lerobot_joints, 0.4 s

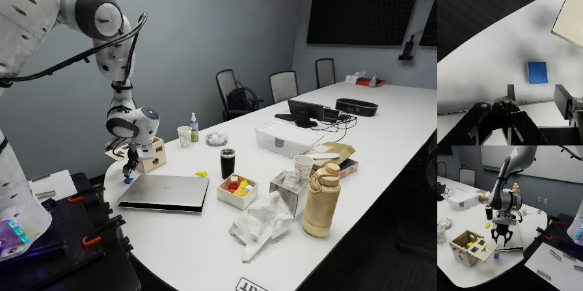R joints 1 44 26 -133 46 166 25, 365 280 80, -23 44 -87, 79 61 10, 49. Camera 128 -653 639, 56 70 -44, 77 -63 -1
{"j1.pos": 0.7, "j2.pos": 43.8, "j3.pos": 26.2, "j4.pos": -132.7, "j5.pos": 46.1, "j6.pos": 165.7, "j7.pos": 24.7, "grip.pos": 56}

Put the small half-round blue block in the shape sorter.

{"j1.pos": -0.2, "j2.pos": 45.4, "j3.pos": 27.2, "j4.pos": -130.7, "j5.pos": 46.2, "j6.pos": 165.4, "j7.pos": 24.6, "grip.pos": 56}
